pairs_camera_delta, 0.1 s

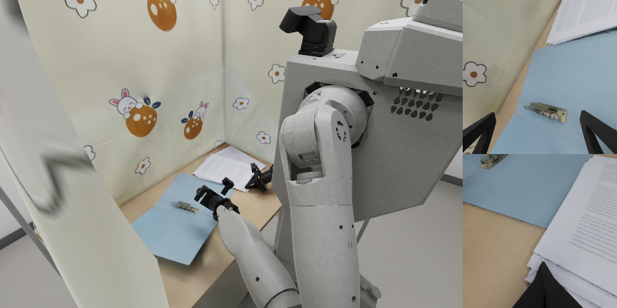R 81 166 1187, -84 47 28, -4 -56 83, 0. L -101 172 980, -43 -15 89, 70 56 44, 89. Camera 830, 0 -83 -56

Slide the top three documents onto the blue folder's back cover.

R: position x=+1 y=+3 z=+3 rotation rx=-0.2 ry=+0.4 rz=+0.1 | L: position x=+0 y=+0 z=+0
